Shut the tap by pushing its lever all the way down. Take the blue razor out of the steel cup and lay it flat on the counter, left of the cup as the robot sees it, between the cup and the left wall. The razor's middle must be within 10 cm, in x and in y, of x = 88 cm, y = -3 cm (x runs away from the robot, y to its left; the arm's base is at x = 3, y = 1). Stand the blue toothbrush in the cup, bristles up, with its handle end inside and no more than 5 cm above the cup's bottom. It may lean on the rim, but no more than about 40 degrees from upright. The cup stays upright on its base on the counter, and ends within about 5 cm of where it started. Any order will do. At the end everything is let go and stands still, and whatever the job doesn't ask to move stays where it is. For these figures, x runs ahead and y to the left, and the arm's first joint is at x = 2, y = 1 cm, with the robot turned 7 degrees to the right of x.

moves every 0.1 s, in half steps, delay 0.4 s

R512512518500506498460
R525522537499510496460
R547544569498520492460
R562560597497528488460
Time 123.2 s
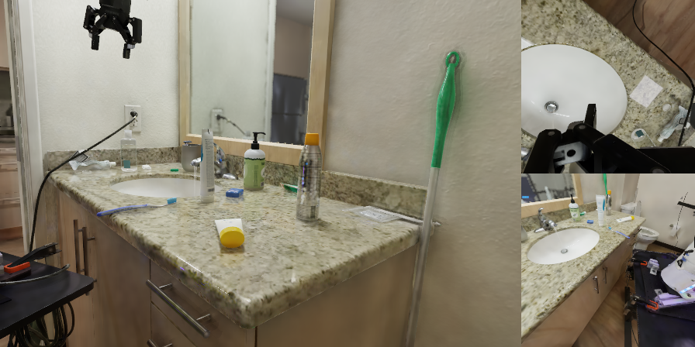C509 R401465479478596515404476517085e338407379

R575572618497534486460
R582576631497538486460
R587574636497540486460
R590572637497540486462
R592570639497540486471
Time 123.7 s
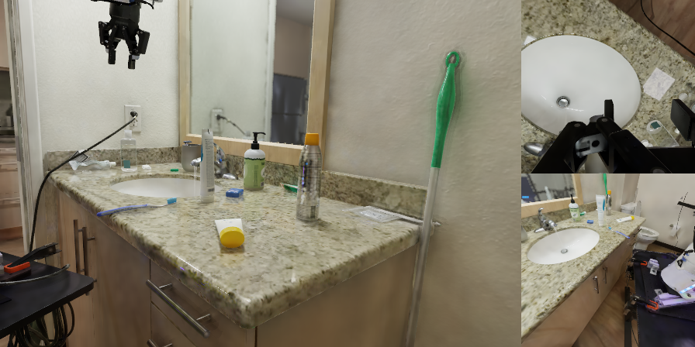C509 R408473489485597517406481528047e341407387

R592570641499540486480
R594570640499540486489
R594572640498540484500
R596572640496540484500
R599572641496540484500
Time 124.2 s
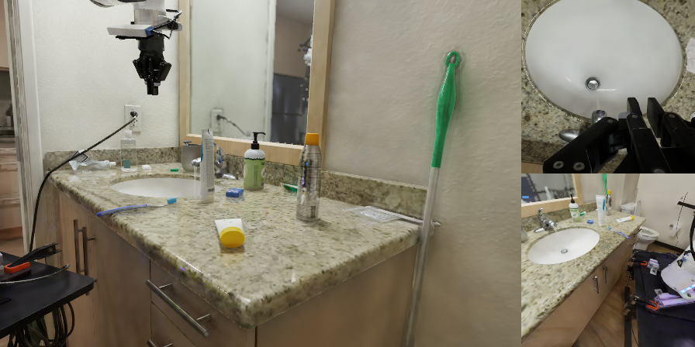C509 R423488512498598518414489550003e349408408

R601570633496534484500
R603570624496530484500
R596562603495520487500
R592554587498512490500
R577538566498506492500
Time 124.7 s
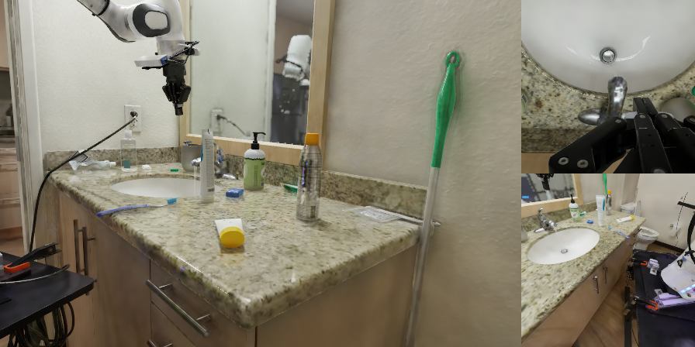C509 R437502536509598516428495570000e357417431

R565526549
R542512531
R525500519
R511494512
R506492507
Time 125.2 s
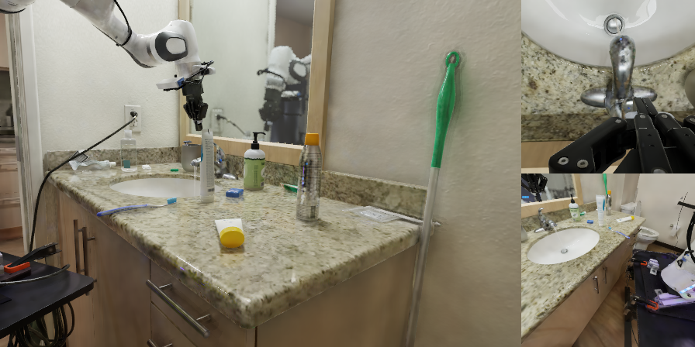C509 R450514550516598514434500575000e365430447

R503494503
R502496501
hold
hold
hold
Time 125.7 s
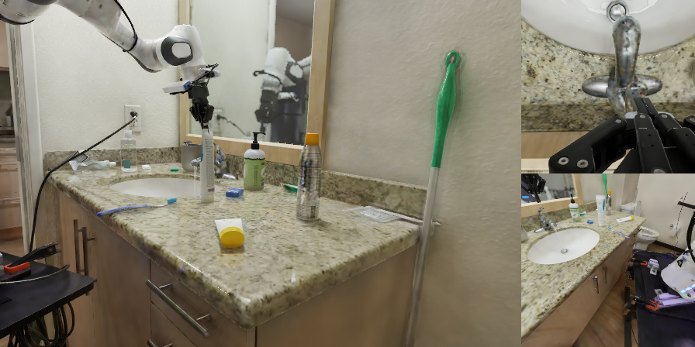C509 R453514552517598514434501575000e367434450

hold
hold
hold
hold
hold
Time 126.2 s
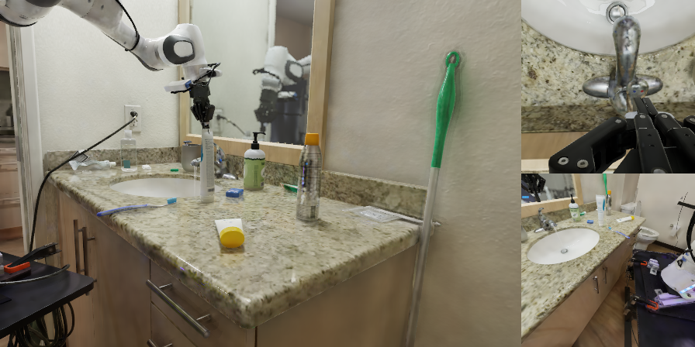C509 R453514552516598513434500576000e368435451

hold
R500518498
R498536500
R496542499
R496544499
R498538499
R497532497
R495528495
R493530496
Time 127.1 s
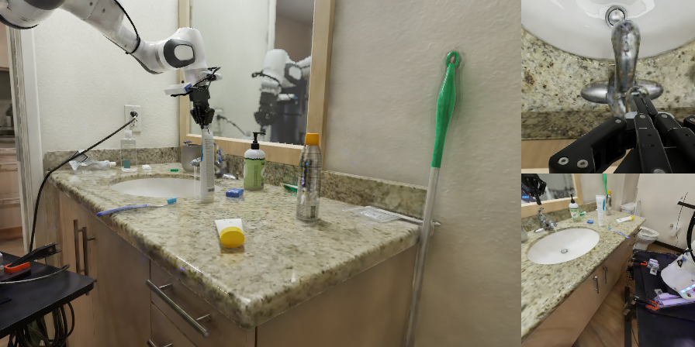C509 R453518552514598512434501576000e368436452

R493526496
R495520495
R495514495
R495508497
R495508495
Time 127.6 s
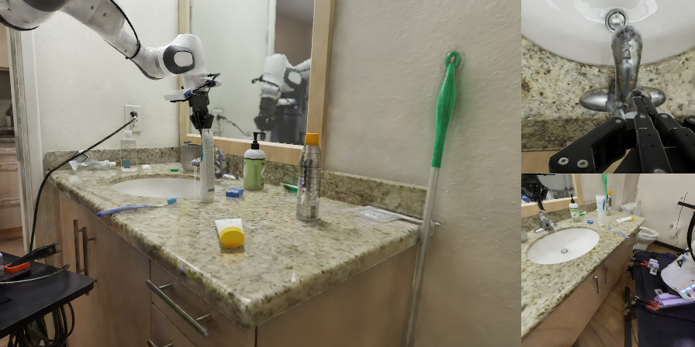C509 R452523552514598512434500576000e368437452

R492508494
R492508494
R492508494
R494508493
R497508495
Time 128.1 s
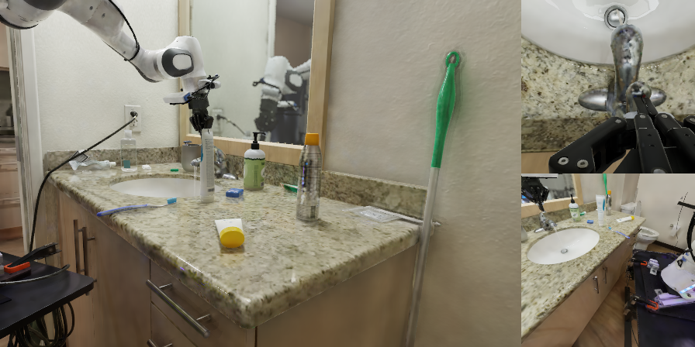C509 R452523552516598514435500576000e368436452

R499508494
R499508496
R499508496
R496484499497500503540
R493460504497500503540
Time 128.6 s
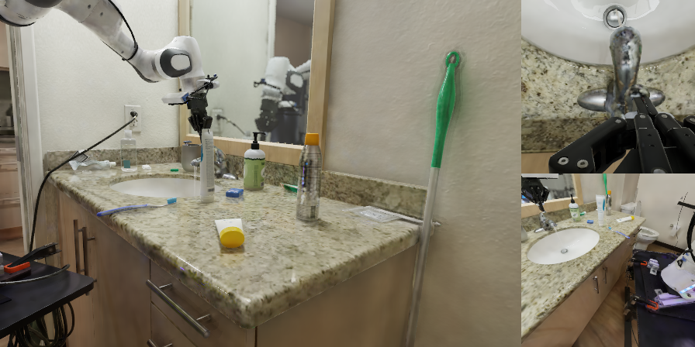C509 R452523552516598515434500575000e367435451

R464450531504496493540
R442438561514492482540
R420436587522486472540
R405442596525484465531
R408450589523486466523
R418454581521486466515
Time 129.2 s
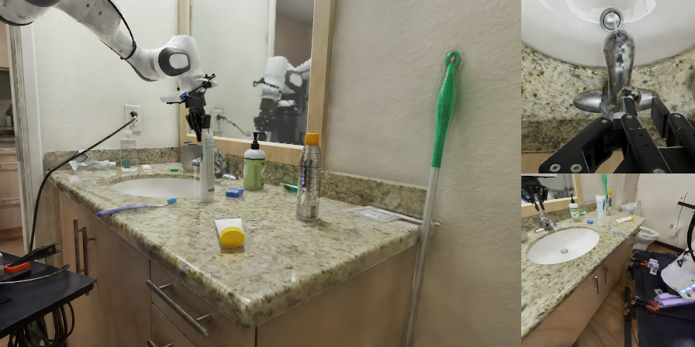C509 R447521555517597517433499574028e364434451

R444462569519488469507
R465468562518490471500
R494480546515492476500
R515490538514492480500
R527490527508496484500
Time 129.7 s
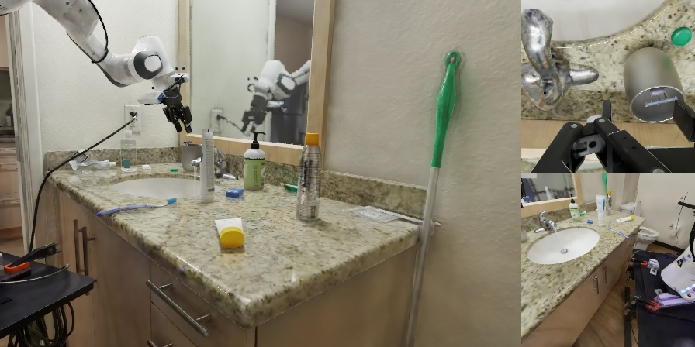C509 R426516575532588534426501567059e353430452

R529488520505498486500
R525482519504498489500
R519476518502498491500
R517476519502498491500
R517476519502498491500
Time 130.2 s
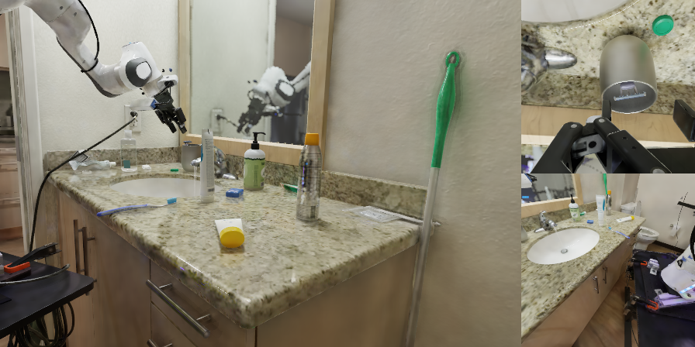C509 R424518578537584540424502565060e350430453

R514478517503498493500
R510484516
R507492511
R506500507
R505504503
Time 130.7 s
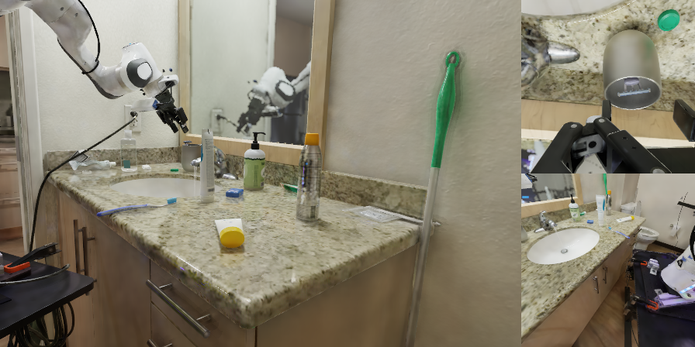C509 R426516579539583541424504564060e350431454

R504504501
hold
hold
hold
hold
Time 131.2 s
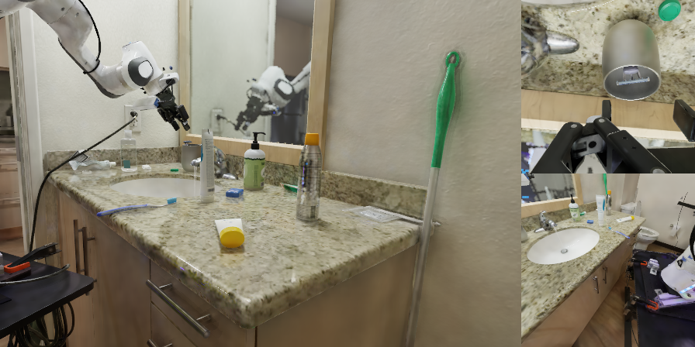C509 R426515581540582542423505564060e351431454

hold
R496500499
R496500499
R496500499
hold
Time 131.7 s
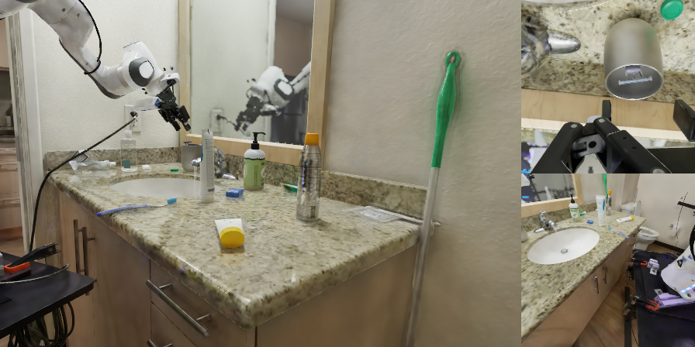C509 R427515581540582542424505564060e351432454

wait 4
R505518503500496500500
R510534506500494500500
R512544509500490500500
R517548512500490498500
R516542517501490498500
R515534519501490498500
R511528520504492499500
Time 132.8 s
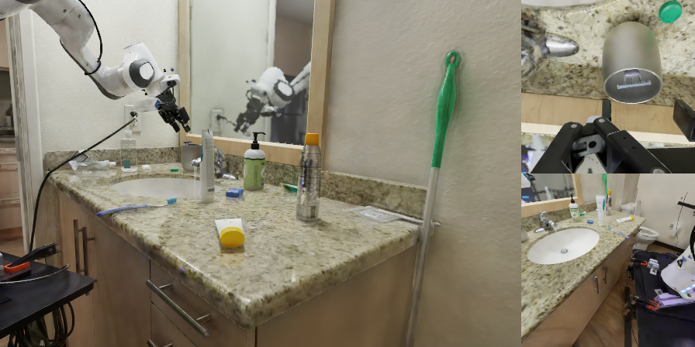C509 R427518581538583541423504563060e352432455

R508518519504492499500
R508518519504494499500
R508518519
R508520519
R506520517
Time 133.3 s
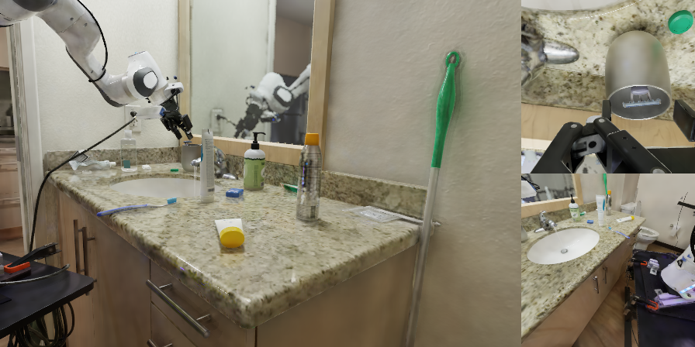C509 R429524581537583542421505560060e355435456

R506516517
R504512516
R503508514
R503506512
R503506512
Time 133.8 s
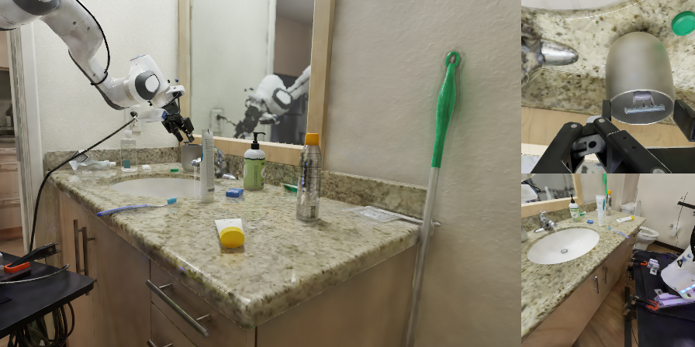C509 R430526582537583542420505560060e356437458

R503506512
R502506510
R502504508
R501502504
hold
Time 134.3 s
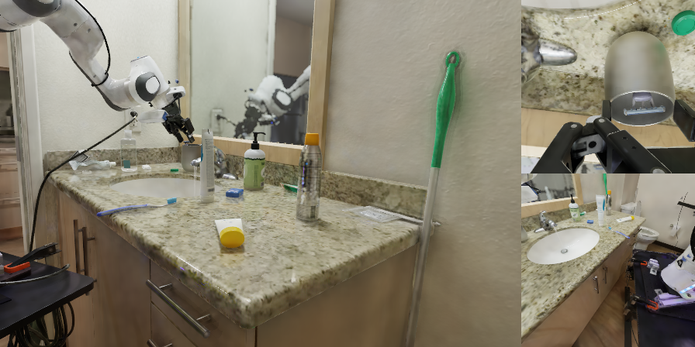C509 R430527583537582543420505559060e356438458

hold
hold
hold
hold
hold
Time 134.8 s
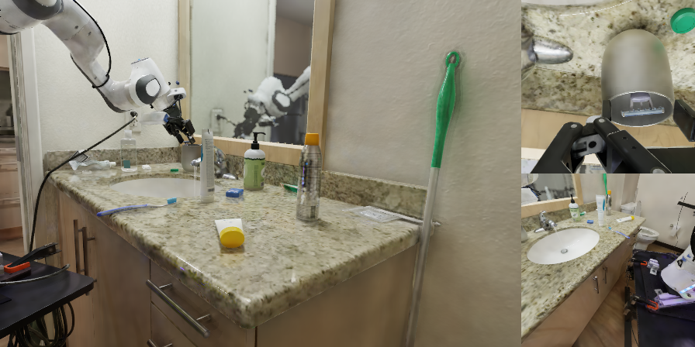C509 R430527584536582544419504559060e356439459

R501498498500500500460
R501498498500500500460
R500498498500500500460
R500500498500500500460
R498500499500500500461
R498500499500500500461
R498500499500500500461
hold
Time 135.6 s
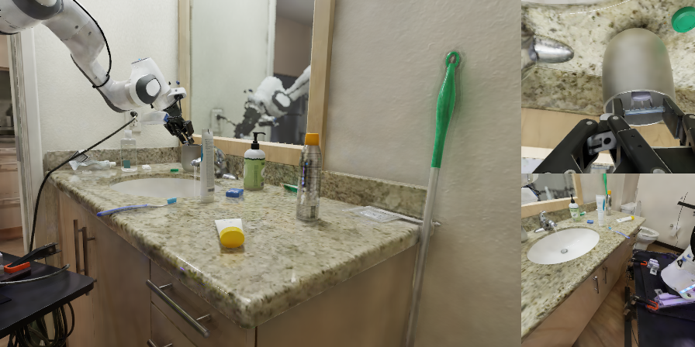C509 R431527584537582544419504559039e356438459

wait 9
R500472498
R500444498
R500408498
R499382494
R496372493
R496368493495500503490
R473382492487492505490
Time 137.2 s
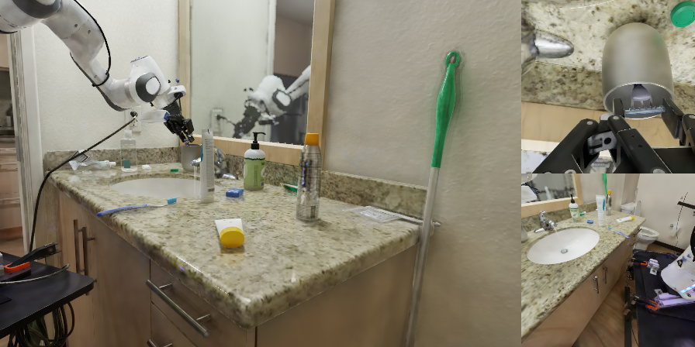C509 R431520585537580546419504559039e355436457

R453398492481484507490
R404444494470466511490
R365484495460448515490
R369548494453436519490
R392594494449430520490
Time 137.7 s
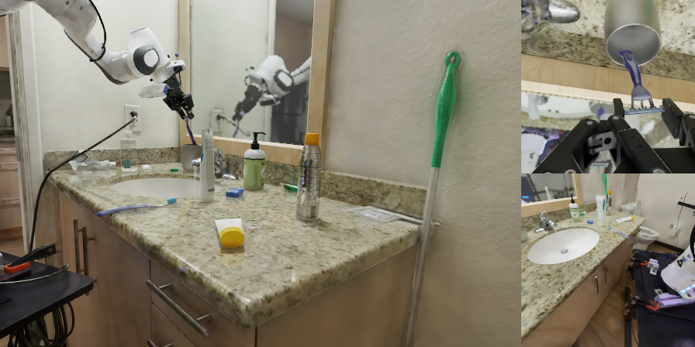C509 R427498584534583544416505555039e354430451

R437624494451434520490
R472642502457438516490
R493630516464448514490
R500614527470458513490
R503582547482474510490
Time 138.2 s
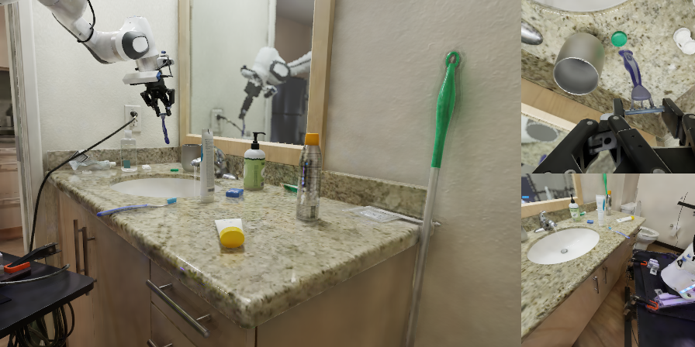C509 R404506581512595529402507519039e354431452

R504558561492486508490
R504538571503494505490
R507528574512498506490
R509522572518500506490
R509522572524500505490
